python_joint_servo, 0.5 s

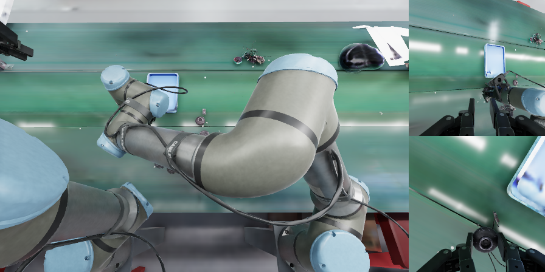R joints -27 -132 -80 -59 92 32, 443 253 16, 0 0 -100, 50 -87 0, 41. L joints -43 -88 -87 -103 65 46, 480 470 381, 24 -39 -89, 0 -91 41, 26. Camera 76 1 759, 40 0 -91, 0 -100 0
right.servo_j([-0.480, -2.295, -1.404, -1.024, 1.600, 0.563])
right.gripper.move(0.041)
left.servo_j([-0.752, -1.532, -1.521, -1.806, 1.138, 0.797])
left.gripper.move(0.026)

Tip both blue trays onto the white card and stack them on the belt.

right.servo_j([-0.481, -2.253, -1.372, -1.098, 1.600, 0.562])
right.gripper.move(0.001)
